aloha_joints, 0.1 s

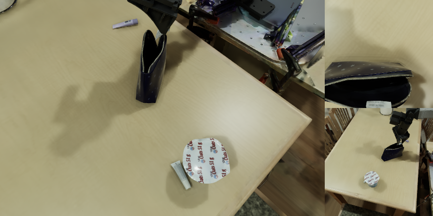R joints 6 113 109 -75 16 55, 396 29 179, 22 -26 -94, -77 -63 0, 31. Camera 656 320 542, -28 -34 -90, -75 66 -2
[0.104, 1.980, 1.906, -1.302, 0.283, 0.962, 0.41]

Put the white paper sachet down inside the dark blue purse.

[0.053, 1.997, 1.818, -1.176, 0.265, 0.869, 0.32]
